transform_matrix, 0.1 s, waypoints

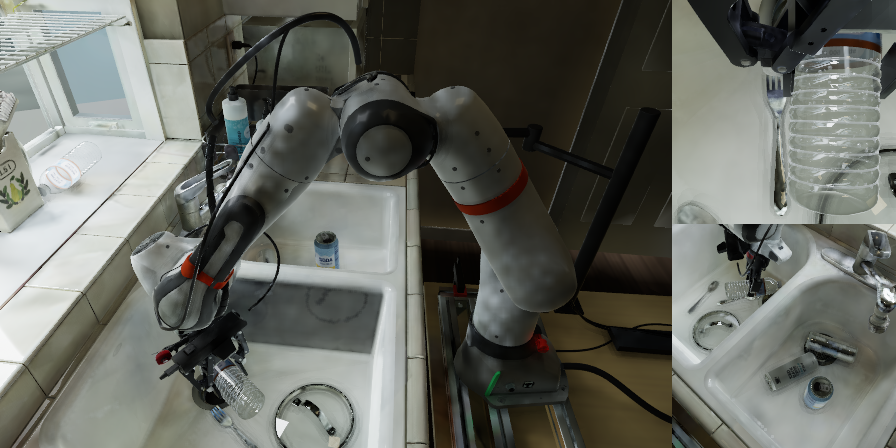R 524 89 -154, -34 15 -93, -61 -78 9, 60. Camera 247 604 657, 9 -80 -60, -99 -11 0
matrix: 0.715 -0.613 -0.336 0.524 -0.601 -0.785 0.151 0.089 -0.356 0.094 -0.930 -0.154; gripper: 0.060

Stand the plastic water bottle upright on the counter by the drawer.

matrix: 0.708 -0.610 -0.357 0.506 -0.600 -0.786 0.152 0.087 -0.373 0.107 -0.922 -0.135; gripper: 0.053
